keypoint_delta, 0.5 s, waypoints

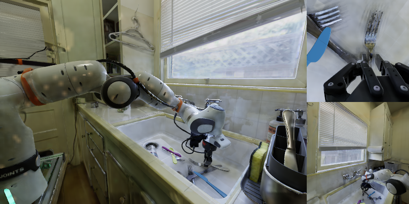R 296 471 634, 0 98 19, 32 -18 93, 22. Camera 494, 0 18 98, 100 0 0

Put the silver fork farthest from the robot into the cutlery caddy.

R498503501504500506500502493
